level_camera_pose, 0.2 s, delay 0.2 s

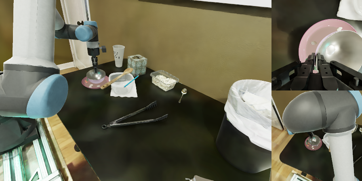R -248 426 833, 4 99 -10, 27 -11 -96, 6. Camera 501, 4 57 82, 100 -7 0
R438606458504599490527489404006

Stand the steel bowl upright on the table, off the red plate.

R435597458504599490527489404000
